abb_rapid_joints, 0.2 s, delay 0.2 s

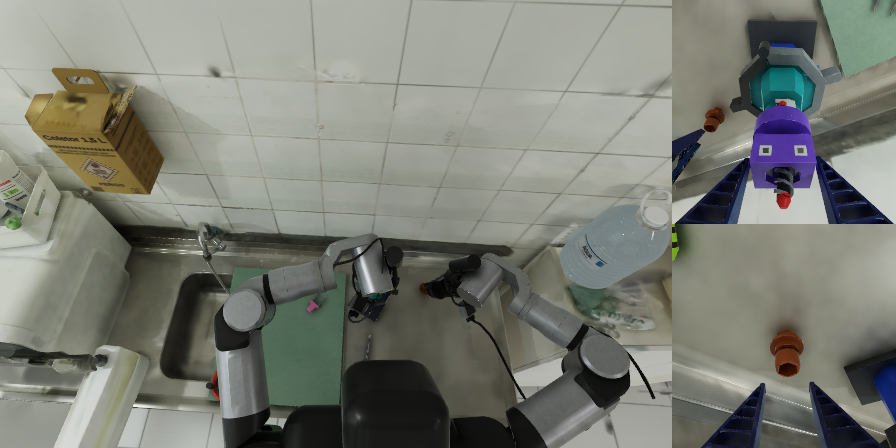R joints -76 -83 69 -109 -88 60 108, 432 -243 84, 23 13 -96, -49 87 0, 39. L joints -112 37 -71 -85 93 82 -137, 422 -61 206, 23 -13 -97, 52 85 1, 57. Camera 58 50 1170, 48 0 -88, -2 -100 -1
T_ROB_R: MoveAbsJ [-76.3,-82.9,68.6,-108.8,-87.9,60.4,108.3], vmax, fine, tool0;
T_ROB_R: g_MoveTo 38.8;
T_ROB_L: MoveAbsJ [-112.2,36.7,-70.9,-85.3,93.2,81.9,-137.1], vmax, fine, tool0;
T_ROB_L: g_MoveTo 57.0;

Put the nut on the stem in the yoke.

T_ROB_R: MoveAbsJ [-75.7,-82.1,69.1,-108.4,-86.8,59.7,108.7], vmax, fine, tool0;
T_ROB_R: g_MoveTo 39.3;
T_ROB_L: g_MoveTo 57.5;
